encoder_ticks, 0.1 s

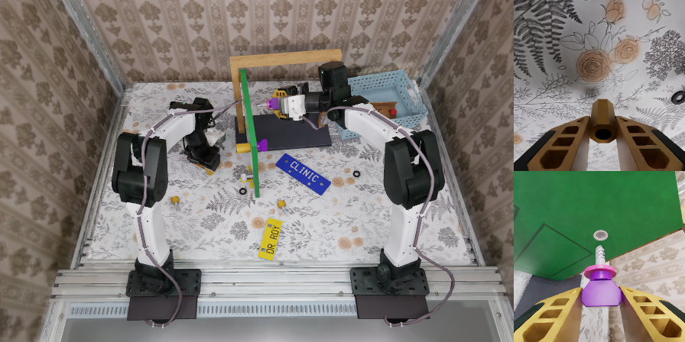R joints 20 113 86 -3 -50 -78, 457 -12 222, 28 90 -33, 64 8 77, 33. L joints -14 114 84 -61 6 12, 347 204 52, -7 -10 -99, -42 -90 11, 23. Camera -181 22 950, 49 3 -87, 0 -100 -3
2270,3329,3028,2014,1485,1162,33,1883,3350,3001,1351,2117,2184,23

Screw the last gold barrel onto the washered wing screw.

2270,3329,3028,2014,1485,1162,0,1895,3307,3004,1315,2242,2099,0
